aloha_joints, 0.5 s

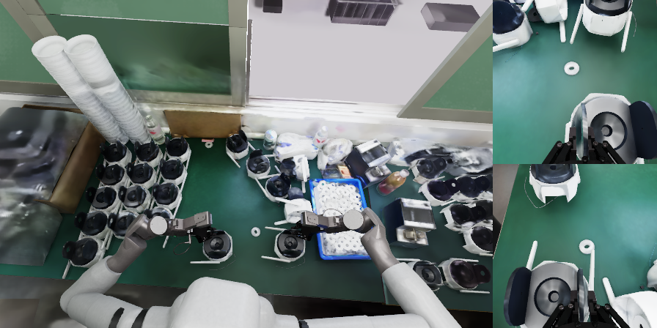R joints -34 102 17 -105 51 -3 62, 334 -239 169, -1 69 -72, 100 1 0, 12. L joints -13 56 18 -132 -20 54 -60, 307 84 170, 13 -68 -72, -98 -19 0, 12. Camera 79 -39 1172, 48 1 -88, 6 -100 2
[-0.235, 0.970, 0.317, -2.310, -0.351, 0.935, -1.043, 0.17, -0.602, 1.787, 0.289, -1.831, 0.896, -0.060, 1.079, 0.17]

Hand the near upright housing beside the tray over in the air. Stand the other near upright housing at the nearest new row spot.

[-0.277, 0.879, 0.271, -2.202, -0.346, 1.085, -0.924, 0.00, -0.411, 1.469, 0.273, -1.991, 0.701, 0.270, 1.112, 0.00]
